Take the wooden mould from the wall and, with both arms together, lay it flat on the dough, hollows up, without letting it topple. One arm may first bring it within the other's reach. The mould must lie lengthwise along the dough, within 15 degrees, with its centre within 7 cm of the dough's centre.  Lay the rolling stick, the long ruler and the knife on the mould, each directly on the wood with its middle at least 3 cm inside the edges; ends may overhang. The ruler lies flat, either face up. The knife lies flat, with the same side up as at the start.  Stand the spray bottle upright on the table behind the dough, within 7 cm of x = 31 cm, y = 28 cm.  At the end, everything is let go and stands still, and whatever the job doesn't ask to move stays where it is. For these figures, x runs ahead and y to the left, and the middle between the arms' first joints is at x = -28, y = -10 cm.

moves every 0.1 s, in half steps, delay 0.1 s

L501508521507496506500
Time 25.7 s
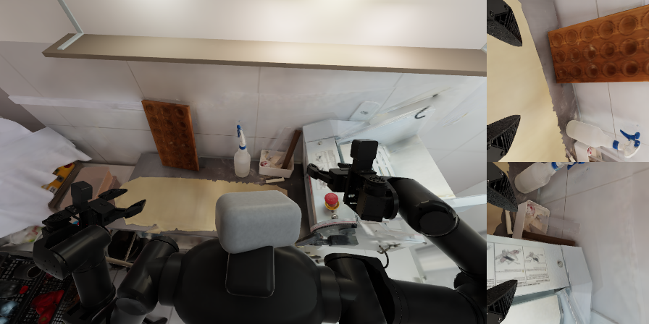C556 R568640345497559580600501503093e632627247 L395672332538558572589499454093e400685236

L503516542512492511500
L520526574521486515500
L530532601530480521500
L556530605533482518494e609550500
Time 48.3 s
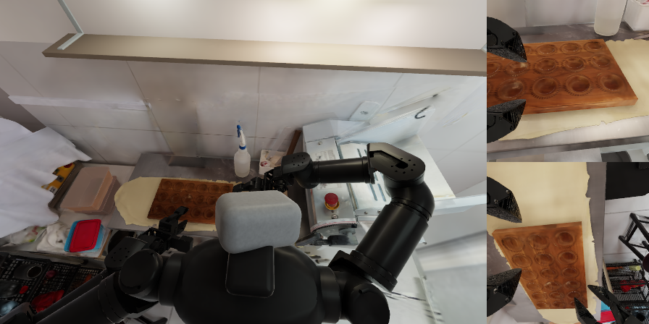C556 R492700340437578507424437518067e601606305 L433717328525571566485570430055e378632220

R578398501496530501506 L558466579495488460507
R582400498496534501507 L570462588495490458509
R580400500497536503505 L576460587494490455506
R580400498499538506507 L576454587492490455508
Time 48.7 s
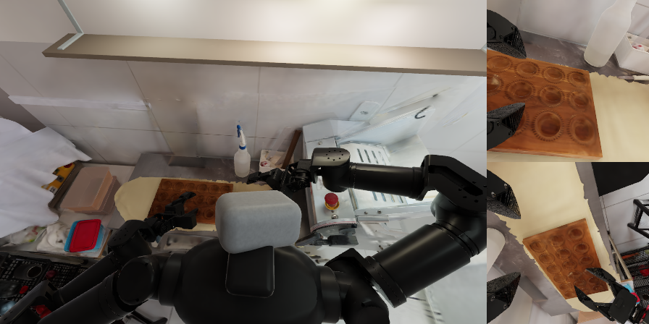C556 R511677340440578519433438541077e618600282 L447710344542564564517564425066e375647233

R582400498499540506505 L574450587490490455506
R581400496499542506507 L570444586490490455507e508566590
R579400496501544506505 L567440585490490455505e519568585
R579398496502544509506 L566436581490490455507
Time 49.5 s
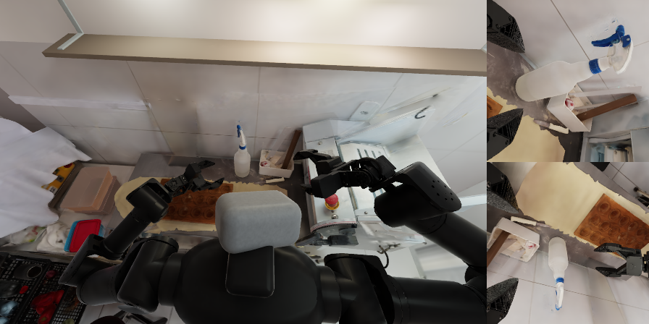C556 R547639337457575550479438575091e631616250 L474689374568540561559520422079e385674265

R579398498503546505500 L558446561489490458500
R566416499503536503500 L548464548492494472500
R551434500503526503500 L540482538496496483500
R527466500501514502500 L524492522498498491500e532522520
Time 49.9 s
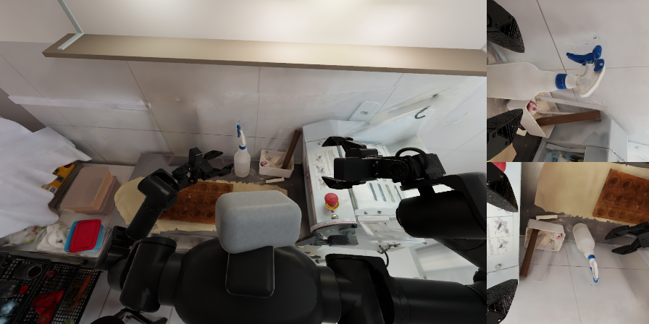C556 R561623337470574560502438578091e631613248 L484682385572529563565502424079e395683274

R506486501 L511498505e517512506
L502496500
R502496500 L500496502
R502496500 L500496502
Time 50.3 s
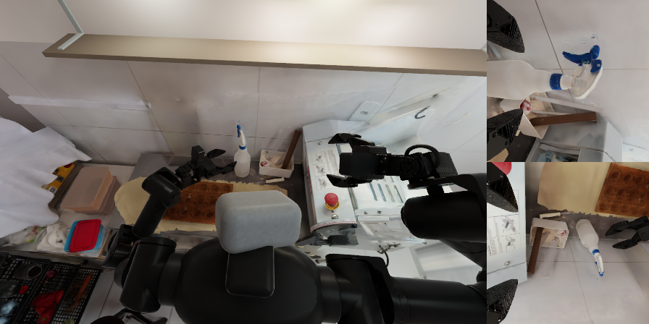C556 R561622337471574561503437578091e631612248 L485682385573529563565500424079e399686277

R502496500
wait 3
L521506517
L539514534
L555522539
L558522542
L553520539
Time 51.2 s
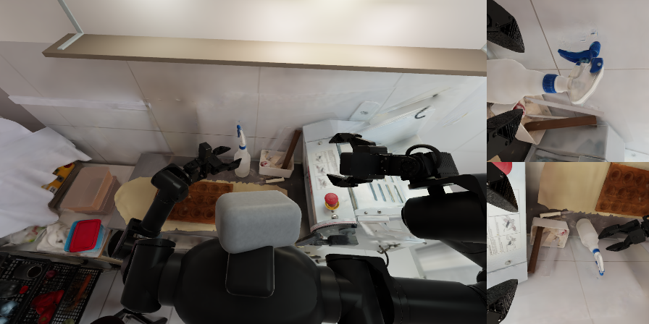C556 R561621337471573561504437578091e631612248 L494685393572529563566500425079e405687283

L546516533
L525508518
L509502504
hold
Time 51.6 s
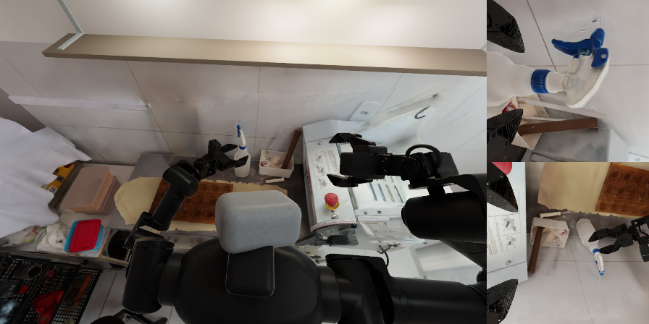C556 R562621337471573561504437578091e631612248 L499687397573528563565500424079e409688288

hold
hold
L500502500500500500460
L502502500500500500460
L500502500500500500460
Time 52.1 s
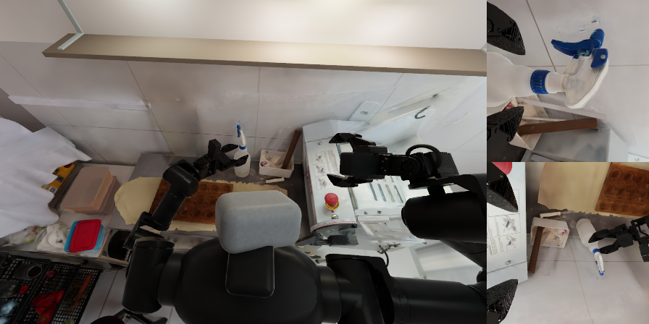C556 R562621337471573561504437578091e631612248 L499687397573528563565500424054e409688288

L500500500500500500466
L500500500500500500479
L500500500500500500479
L500500500500500500480
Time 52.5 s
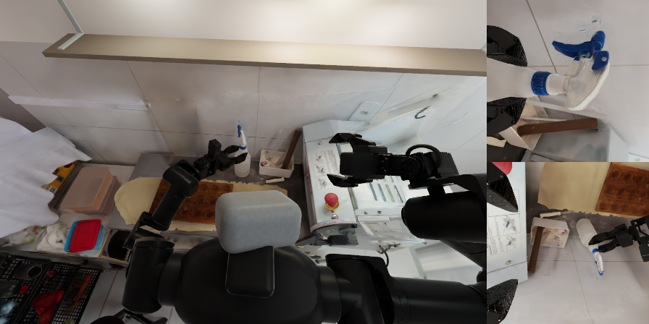C556 R562621337471573561504437578091e631612248 L499687398573528563565500424041e410687289

hold
L500472500
L500444500
L501448502
L501466504507500497490
L502490500
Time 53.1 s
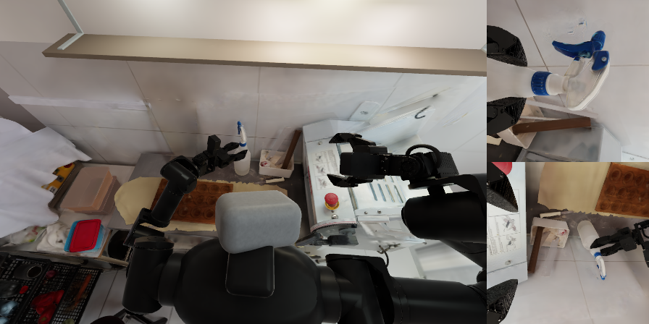C556 R562621337471573561504437578091e631612248 L499681398572529563566500424041e410686291

L502492499
L502492499
L502492500
L500494500
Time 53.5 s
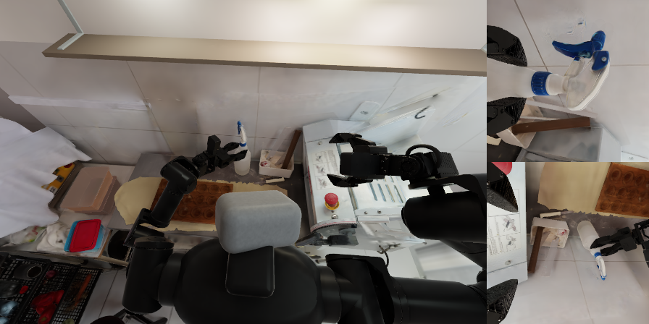C556 R562621337471573561504437578091e631612248 L499681397572528563565500424041e410686291

L500496500
hold
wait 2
L472490506500494500490
L444480510498490500490
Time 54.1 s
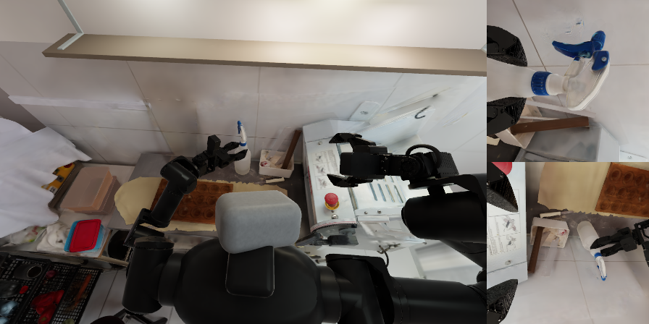C556 R562621337471573561504437578091e631612248 L498680398572528564566500425041e409686290

L406472517498480500490
L382466520500474500490
L372468522500472500490
L372470520500470500490e497508479
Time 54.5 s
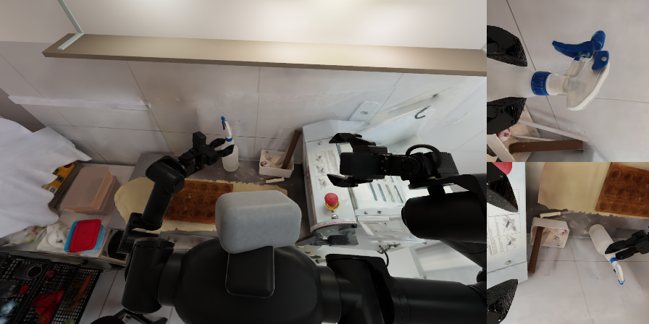C556 R562621337471573561504437578091e631612248 L476674401561528574577499437041e405686287

L370480519500470500490e501510478
L372482520500470500490
L368498521498472500490
L370506519500474500490
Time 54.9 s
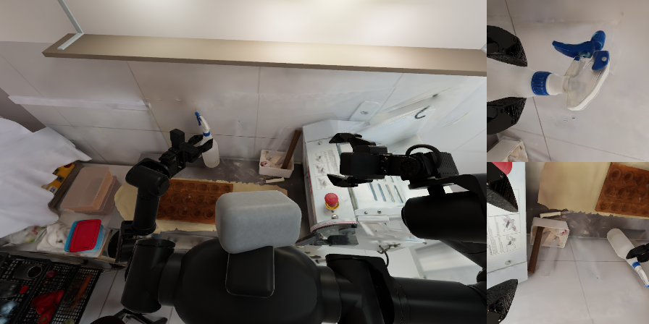C556 R562621337471573561504437578091e631612248 L450670405544528585589500454041e403687282

L368526519500474502490
L371536517500476500490e493506468
L382552514498480500490e497508467
L393560512498484500490
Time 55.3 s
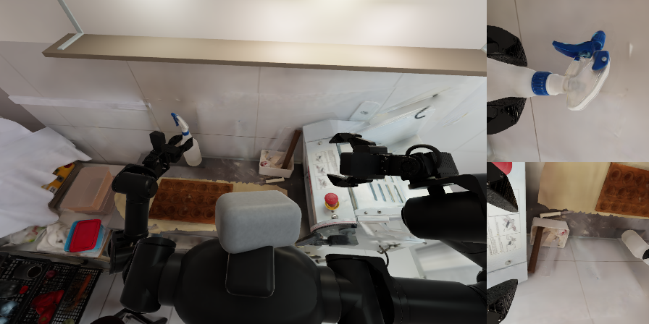C556 R562621337471573561504437578091e631612247 L424676409529527592595501470041e401687275

L431558507498490500490
L458554503498494500490
L487540501
L496532499
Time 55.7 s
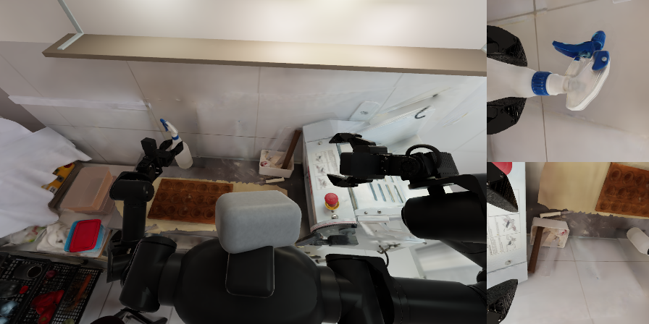C556 R562621337471573561504437578091e631612247 L414685411524527593597501475041e401688271

L504518499498500500532
L502510499498500500532
L500506500498500500526
L500506500498500500511
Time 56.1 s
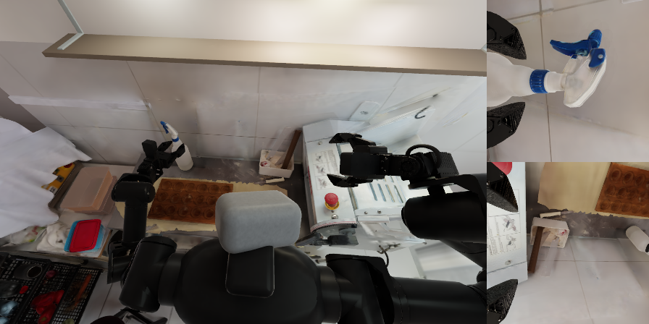C556 R562621337471573561504437578091e631612247 L414686410524527593597501474069e401689270

L500508500
L500508498
L500508498
L502506500
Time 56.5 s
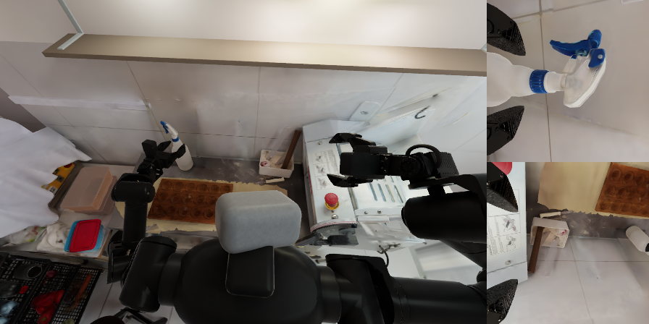C556 R562621337471573561504437578091e631612247 L414686410524528593597500474071e401689270

L500504500
hold
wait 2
L494492472
L486484445
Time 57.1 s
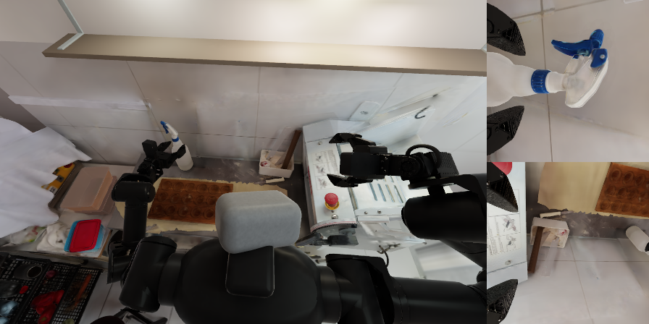C556 R562621337471573561504437578091e631612247 L414687410525528593597500474071e401689269

L477476423
L473472412
L496478429503500503500
L521486452505500503500
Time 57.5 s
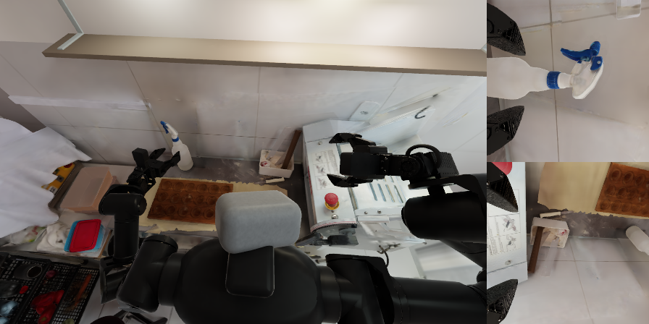C556 R562621337471573561504437578091e631612247 L411682393525528593597501474071e401690257

L571498475507502504495
L604502493509502504495
L635508502510506502494e553530500
L640510508509506504500e555528511
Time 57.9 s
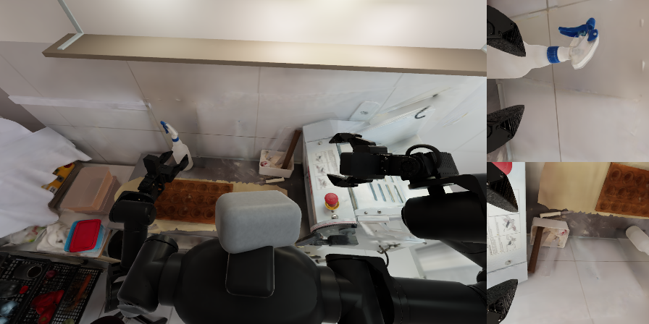C556 R562621337471573561504437578091e631612247 L428683391524523594597506474067e407693252

L647506511508506502495
L647504511508506502500
L647504511508506502500
L648508509506508501500
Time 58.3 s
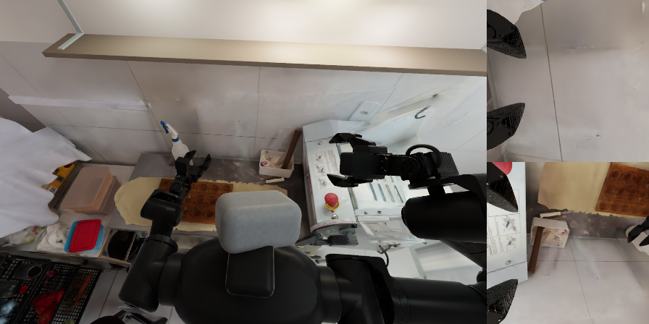C556 R562621337471573561504437578091e631612247 L455685394524519595596510474063e417698257

L646510507506506501500
L644508507508504502500
L648510501506506501494
L646510501506506501494
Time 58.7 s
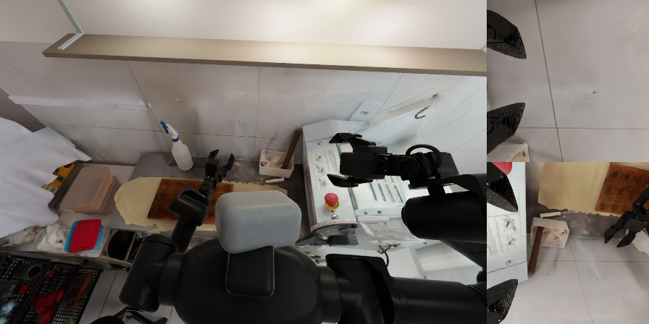C556 R562621337471573561504437578091e631612247 L482687396525515595595513473062e427700264

L644508500508506502493e545502545
L644510498507508504500e542498549
L642512498509508504500
L643510496511506505500
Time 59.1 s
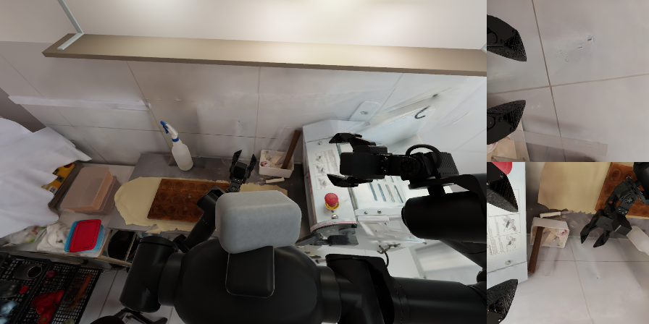C556 R562621337471573561504437578091e631612247 L510689396528510596594517471055e437701272

L638516497511508505500
L635514500513508505500e549484554
L600512513511506505500e533480561
L575508521509506504500
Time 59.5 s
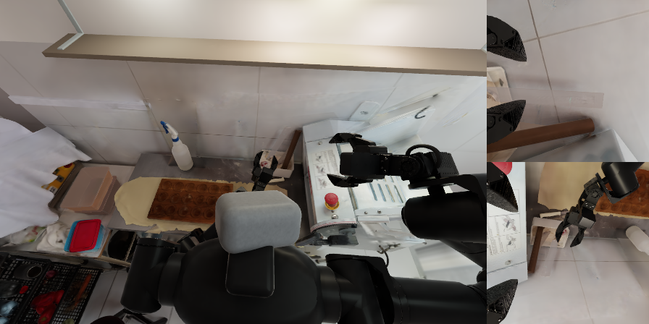C556 R562621337471573561504437578091e631612247 L535692397532503595592523468055e448699280

L533502516
L514500503
L502496500
L502496500
